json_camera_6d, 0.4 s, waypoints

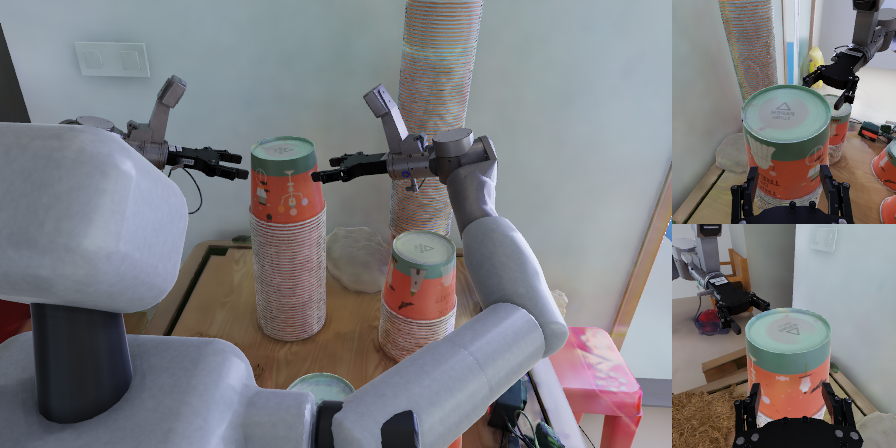R -18 -108 969, -87 3 50, 43 -45 78, 70. L -193 -114 977, 90 11 42, 33 48 -81, 70. Camera 810, 1 -87 -50
{"right": {"position": [-0.018, -0.108, 0.969], "rotation": [-0.252, -0.891, -0.378, 0.431, -0.453, 0.781], "gripper": 0.070}, "left": {"position": [-0.193, -0.114, 0.977], "rotation": [0.292, -0.870, -0.397, 0.325, 0.481, -0.814], "gripper": 0.070}}

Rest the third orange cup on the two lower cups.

{"right": {"position": [-0.025, -0.110, 0.972], "rotation": [-0.251, -0.890, -0.380, 0.429, -0.454, 0.781], "gripper": 0.070}, "left": {"position": [-0.188, -0.115, 0.979], "rotation": [0.292, -0.871, -0.396, 0.326, 0.480, -0.815], "gripper": 0.070}}
